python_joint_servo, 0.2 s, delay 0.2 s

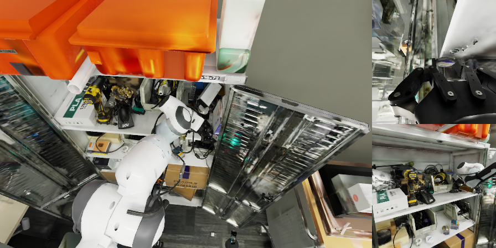R joints -16 31 7 -86 -57 118 101, 703 -291 331, 7 -69 -72, 99 10 0, 42. Camera 153 -236 1122, 61 10 -79, 17 -99 0
arm.servo_j([-0.287, 0.544, 0.117, -1.500, -0.989, 2.064, 1.765])
arm.gripper.move(0.042)

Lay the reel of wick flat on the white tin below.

arm.servo_j([-0.266, 0.505, 0.139, -1.507, -0.972, 2.012, 1.760])
arm.gripper.move(0.002)
